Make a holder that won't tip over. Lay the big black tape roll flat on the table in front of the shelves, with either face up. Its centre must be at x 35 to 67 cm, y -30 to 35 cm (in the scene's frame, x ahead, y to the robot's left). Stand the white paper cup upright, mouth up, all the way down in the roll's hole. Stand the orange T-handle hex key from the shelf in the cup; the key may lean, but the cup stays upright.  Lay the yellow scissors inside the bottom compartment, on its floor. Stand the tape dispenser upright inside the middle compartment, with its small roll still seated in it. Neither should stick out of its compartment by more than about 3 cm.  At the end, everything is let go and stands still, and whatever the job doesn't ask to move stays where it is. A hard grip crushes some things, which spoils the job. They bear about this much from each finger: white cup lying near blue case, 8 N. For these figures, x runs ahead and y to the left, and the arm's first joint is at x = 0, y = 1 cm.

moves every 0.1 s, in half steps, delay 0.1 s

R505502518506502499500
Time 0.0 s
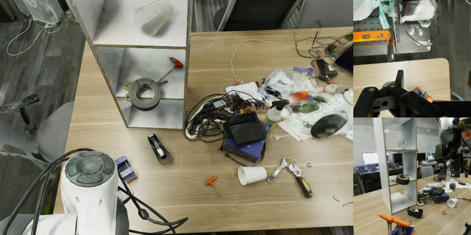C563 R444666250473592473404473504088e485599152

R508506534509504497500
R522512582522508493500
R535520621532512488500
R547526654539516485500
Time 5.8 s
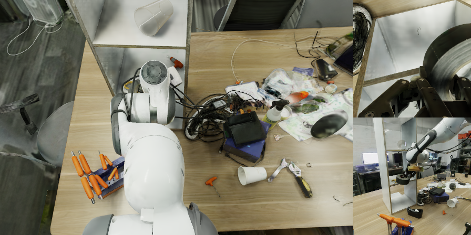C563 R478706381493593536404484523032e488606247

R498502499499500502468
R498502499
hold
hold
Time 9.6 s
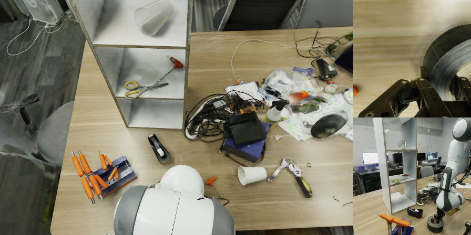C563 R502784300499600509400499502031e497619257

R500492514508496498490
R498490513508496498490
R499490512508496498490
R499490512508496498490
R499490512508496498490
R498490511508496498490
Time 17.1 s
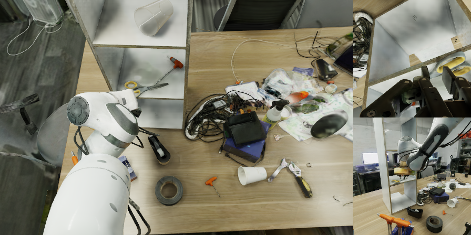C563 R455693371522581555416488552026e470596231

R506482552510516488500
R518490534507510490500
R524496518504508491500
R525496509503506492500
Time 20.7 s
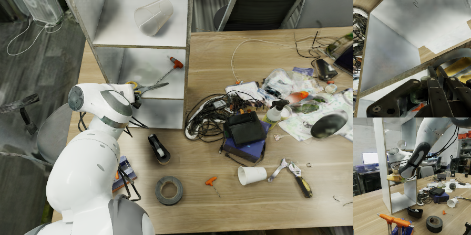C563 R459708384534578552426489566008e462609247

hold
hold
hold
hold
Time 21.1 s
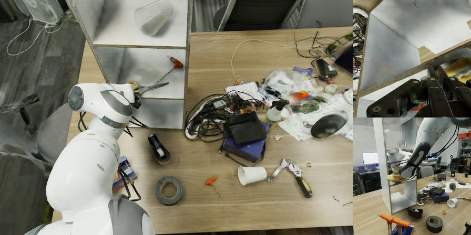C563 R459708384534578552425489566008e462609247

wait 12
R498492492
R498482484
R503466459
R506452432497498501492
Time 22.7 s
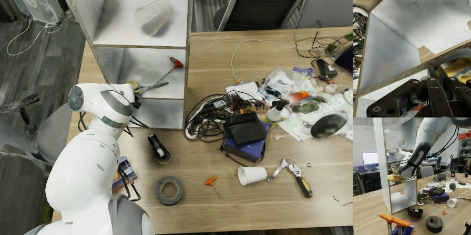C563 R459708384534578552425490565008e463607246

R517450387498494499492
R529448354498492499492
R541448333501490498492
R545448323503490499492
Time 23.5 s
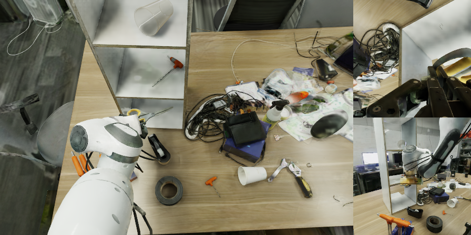C563 R467709347531581550418496558008e472593225

R520556470507490500492
R517580507508490498492
R515598546507490497492
R515612575507490497492
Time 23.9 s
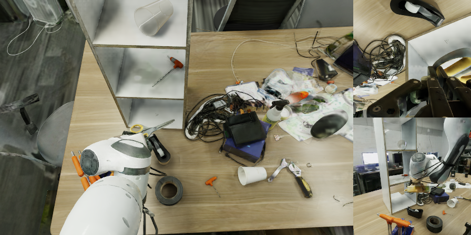C563 R469723340529581551415497552008e472595229

R515612608507490497492
R512608630508488498492
R512602649508488498492
R510596662508488498492
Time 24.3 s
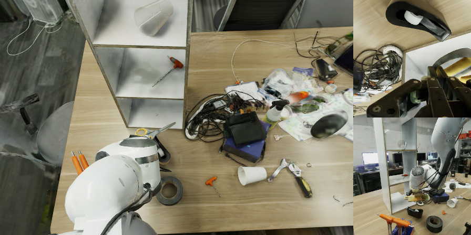C563 R471742350528581551412500548008e466607245

R508588673510488499492
R504586678510488499492
R502582679509488501492
R503582677507486500492
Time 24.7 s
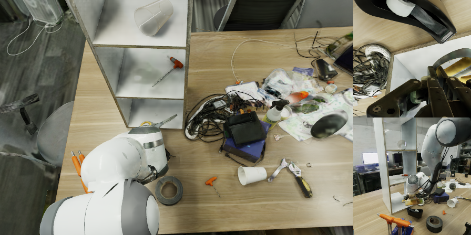C563 R474758368527581552411501545008e464625261

R504574664507488500492
R508566651509488501492
R510552629509492501492
R511542610509494501492
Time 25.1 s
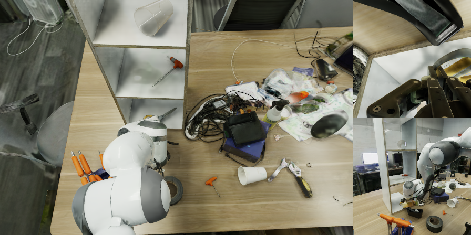C563 R474773384525581553408502540008e469643271

R511528591509496501492
R513518578510498499492
R512506565510500499492
R510498557508502498492
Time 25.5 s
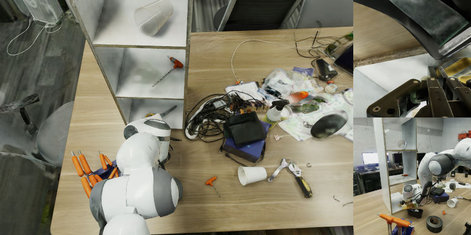C563 R475782390523581554407501538008e472654275

R508492549508502498492
R510494540506502499492
R508496534506502499492
R511498531
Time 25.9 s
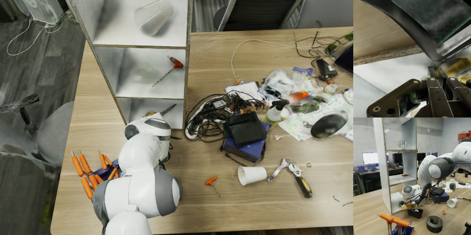C563 R475782393523580555407500537008e473658275

R511496527
R511496524
R511496524
R511496524
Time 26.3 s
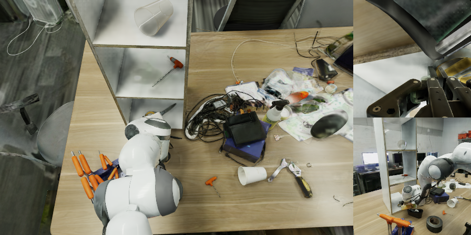C563 R475782393522580555407500537008e473659275

R511496524
R511496524
R512496522
R512496522
R512496522
R512496522
R512496522
R512496522
R512496522
R512496522504504498518
R512496522504504498518
R512496522504504498517
R508488524504502501508
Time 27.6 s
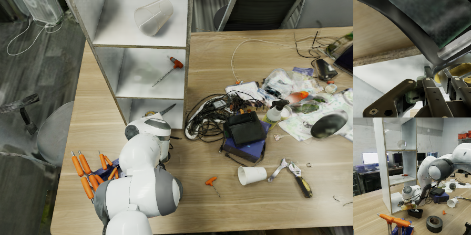C563 R475783394523580555407501538026e473660275

R507488519
R504488512
R502488508
R499490504
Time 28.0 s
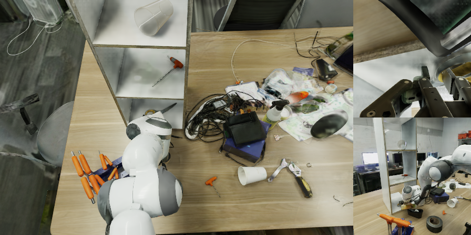C563 R476783396523579556408499539026e474661276

R499492502
R499494497
R499496497
R501496496
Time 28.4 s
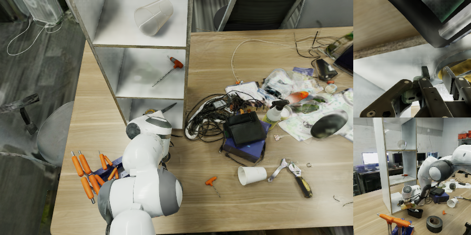C563 R476782397523579557408500538026e474661276

R501496496
R501496496
R501496496
R501496496
R501496496
R501496496
R501498496
R501498496
R501500496
R501500496
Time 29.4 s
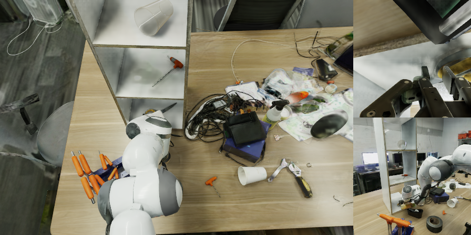C563 R476782397523579557408500538026e474661276

R501500496
hold
hold
hold
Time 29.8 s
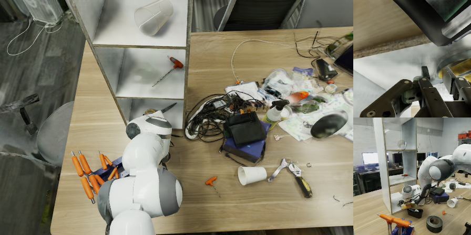C563 R476782396523579556408500538026e474660276

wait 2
R497490498
R495480497
R493452488
R491426477
R491402444504504498500
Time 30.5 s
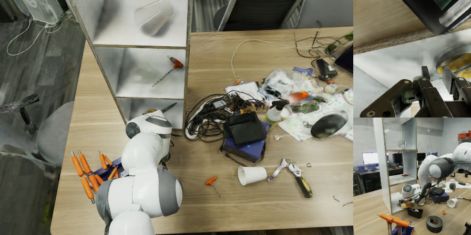C563 R476777396523579557407500537026e473654274

R495384410505506496500
R497374378505508496500
R497368356507510497500
R497358359507512497500
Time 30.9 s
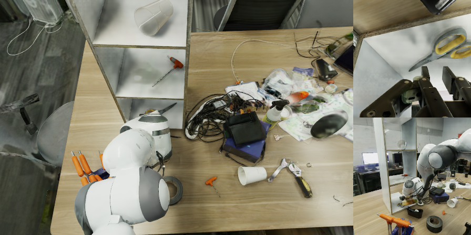C563 R475761384525576560407502537026e465637267

R498352369507512500500
R497342395507512500500
R504332418509512497500
R505320446511510495500
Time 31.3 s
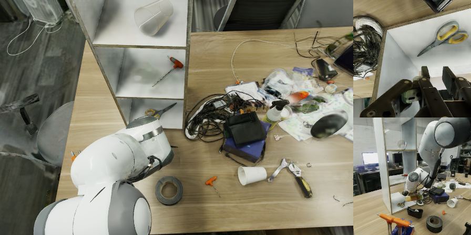C563 R474739369528574562409500541026e461616253

R504312464509508494500
R507314486507506493500
R508320498507506493500
R513346528507506493500
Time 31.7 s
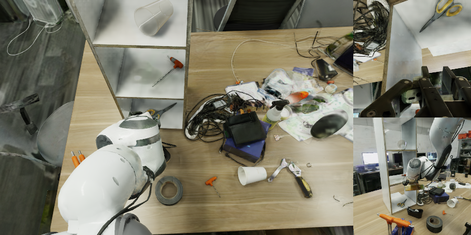C563 R475712367530570565410499543026e467601239

R515372553506506492500
R521410598506506492500
R527438637508506491500
R531462667508506491500
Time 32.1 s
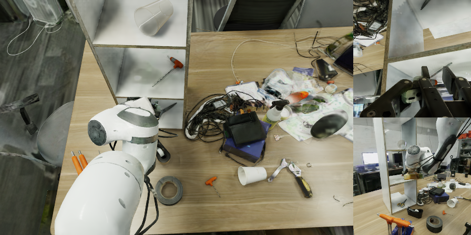C563 R477694374533567567411498546026e470598235

R530482683509506489500
R521498660508504491500
R512506635506504492500
R502506595503502495500
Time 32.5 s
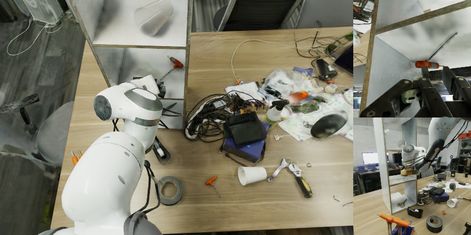C563 R482692392537563568412499548026e468604244

R496502567
R497498548
R497496537
R498496532
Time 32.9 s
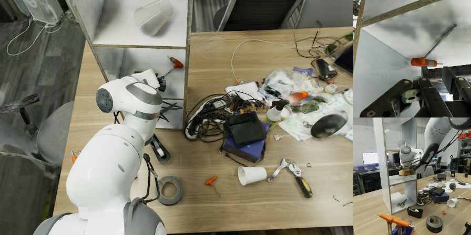C563 R482692397537562569412499548026e467608248

R497498529
R496498528
R496498524
R499496516
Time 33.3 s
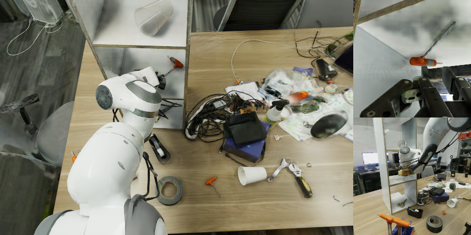C563 R482692400538563568413500548026e467610250

R500496507
R502496501
R499496497
R501498496
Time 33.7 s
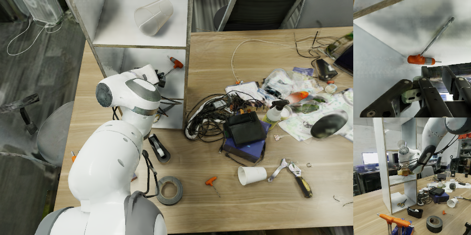C563 R482692401538562569413500548026e467611251

R499498494
R499500494
R499500494
R499500494
R499500494
R499500494
R499500494
R503504502
R507510507
R517526528497502501500
R528542548
R535556566496502502500
R538562580
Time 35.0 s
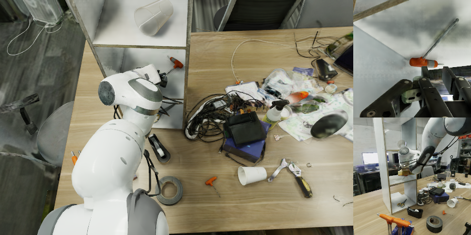C563 R485696403538564567413500550026e468614254

R534562583499502502500
R529556579
R520548571
R516540563
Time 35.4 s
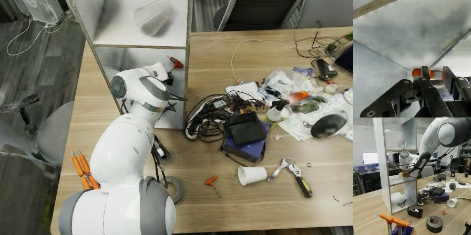C563 R490704411538566565414500551026e471623261

R512530551
R508520542
R505512532
R502506526
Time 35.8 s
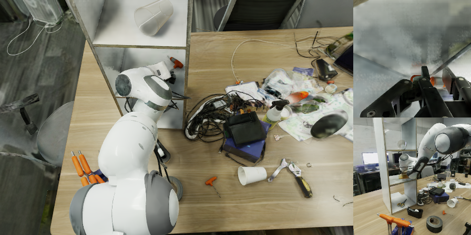C563 R491708415538565565414500551026e472628265

R501504520
R501504517
R502506516501500498474
R501506513501500498474
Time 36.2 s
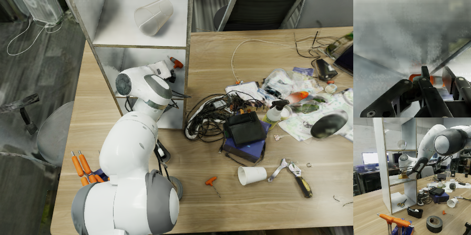C563 R491708417539565566414500551023e472629266

R501506510500500500477
R501504506500500500487
R502502501500500500495
R501502498500500500495
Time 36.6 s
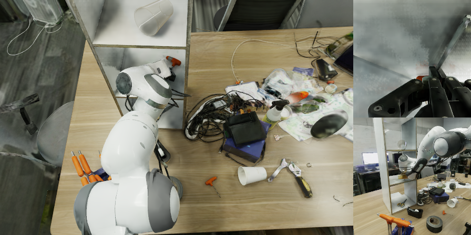C563 R492708418539565566414500551005e472631267

R499502497500500500495
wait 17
R495494489
R491488482
R479472455497496501495
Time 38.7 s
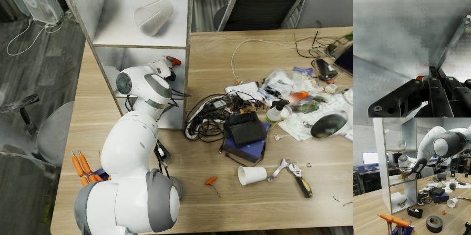C563 R491708418539564566414501550005e472630266

R470456430493494503495
R462442391487484506495
R460426361479476506495
R461418338472468506495
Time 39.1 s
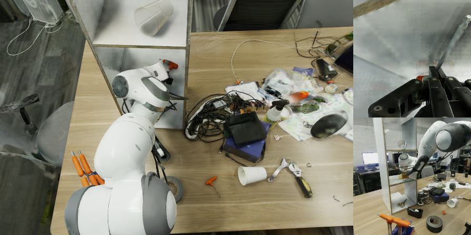C563 R487706409535568564411502546005e472621260

R461416320468462508495
R459416315467460510495
R460420310467458510495
R468430316468458508495
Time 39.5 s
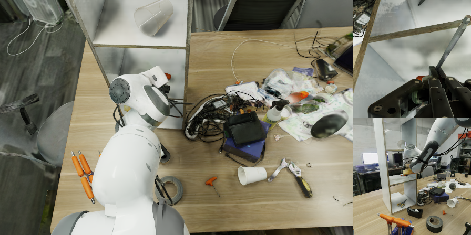C563 R481697386520579557404503529005e477604244

R478438323468458505495
R496456336472458503495
R507468351474458502495
R527486369479458503495
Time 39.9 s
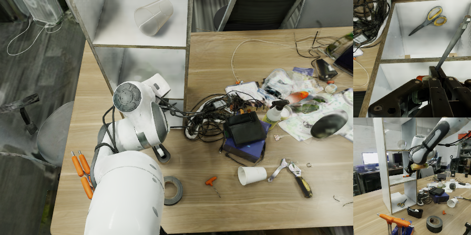C563 R478693363506588547400502509005e481593227

R538500384481458504495
R554516404485456504495
R565528420488454507495
R581546439491454506495
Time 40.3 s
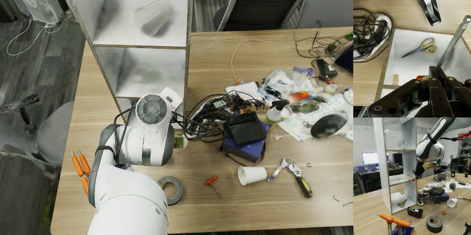C563 R485699347494593537401499489005e482590219

R593558454493454507495
R603570467497454508495
R606582481499452509495
R604592495501452510495
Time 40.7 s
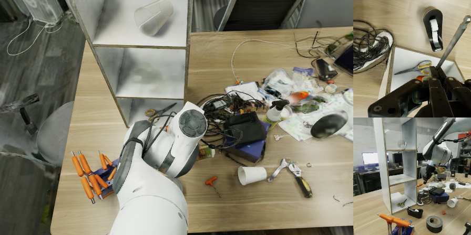C563 R500712337484594529406494468005e486592221

R601598507503450509495
R594602524508450510495
R589606535512450510495
R584614546517448511495
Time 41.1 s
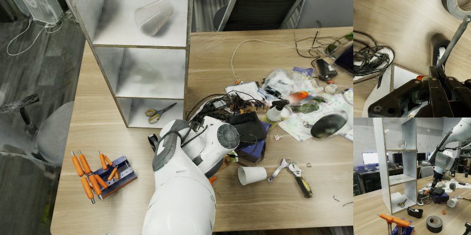C563 R515731332475594523416490446005e494598233

R580620553519448510495
R573624563524446511495
R569628570528446512495
R565628572530450513495
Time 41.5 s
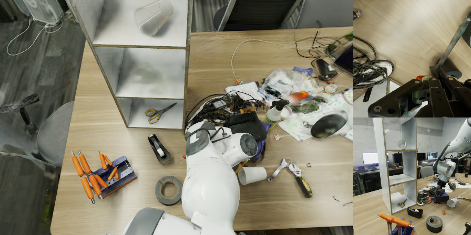C563 R526752332466592520434492426005e506610245

R564626574530452513495
R552610570526464512495
R541592568522474510495
R527566561517484507495
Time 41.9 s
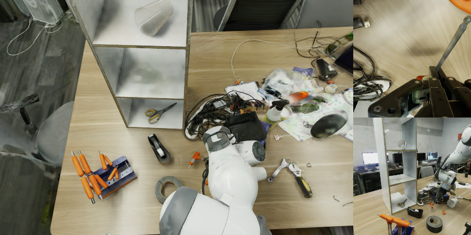C563 R533773334459589519450495414005e517626254

R518546555516490505495
R513522552514494504495
R514508548512496503495
R516498544512498503495
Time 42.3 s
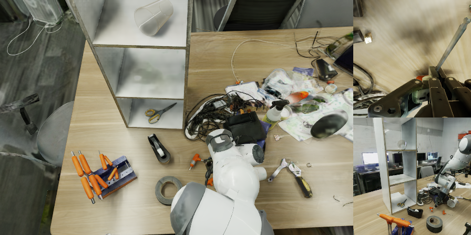C563 R533782336457588519453496412005e521635257

R517492540511498502495
R516488537511498502495
R516488534511498502495
R516488534511498502495
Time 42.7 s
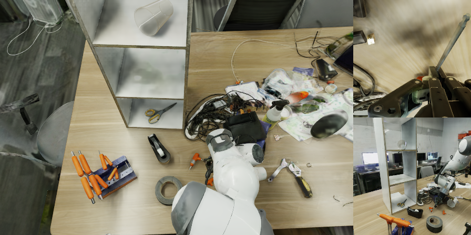C563 R533782337457588519454497412005e522636258

R514488533511500502495
R514488533511500502495
R515488529508500503495
R510490521506500502495
R504494512
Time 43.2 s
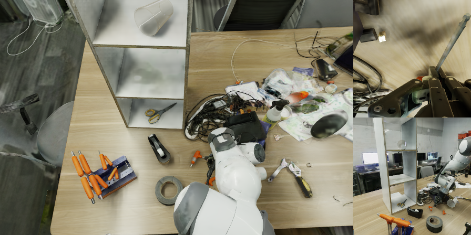C563 R535781341457587523454500411005e523637258

R497496505
R493498500
R494498498
R497498498
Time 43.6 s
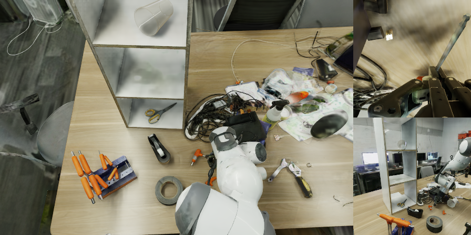C563 R535781342456587523454500411005e523638257

hold
hold
hold
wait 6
R499498497500500500525
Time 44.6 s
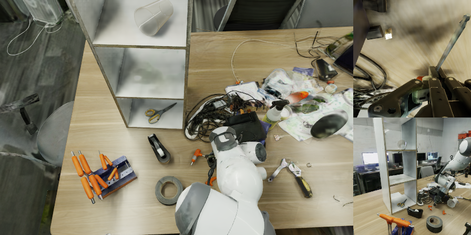C563 R535781342456587523454500411005e523638257

R499498497500500500525
R501498496498500499524
R501500496498500499514
R501500496
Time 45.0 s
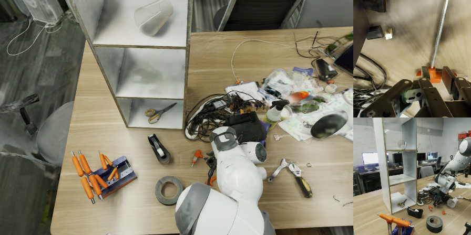C563 R535781342456587523454500411031e523638258

R498498496
hold
hold
hold
hold
